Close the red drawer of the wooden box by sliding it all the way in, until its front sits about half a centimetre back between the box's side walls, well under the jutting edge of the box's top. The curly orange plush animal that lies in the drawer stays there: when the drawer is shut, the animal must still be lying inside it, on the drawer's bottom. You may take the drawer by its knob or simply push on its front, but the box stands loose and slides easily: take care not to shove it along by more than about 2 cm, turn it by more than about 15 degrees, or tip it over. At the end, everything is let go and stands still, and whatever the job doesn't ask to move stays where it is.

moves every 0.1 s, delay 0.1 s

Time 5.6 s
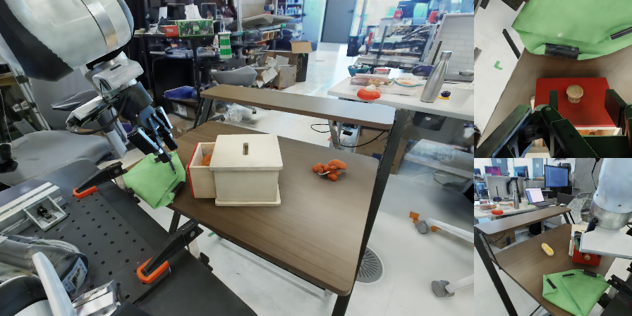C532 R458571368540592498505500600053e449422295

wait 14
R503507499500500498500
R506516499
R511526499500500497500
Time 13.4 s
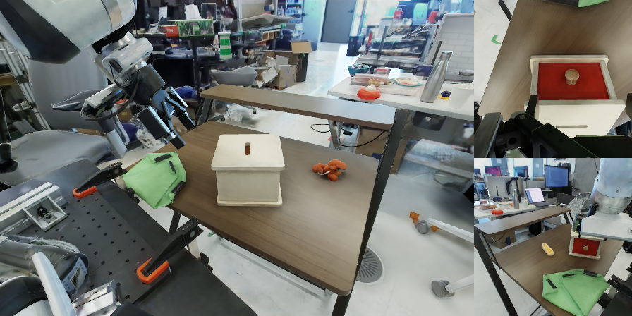C532 R471561368551586498505500600089e442415293

hold
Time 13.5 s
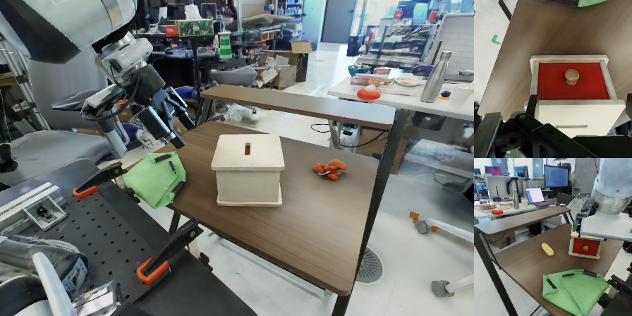C532 R471561368551586498505500600089e442415293

done
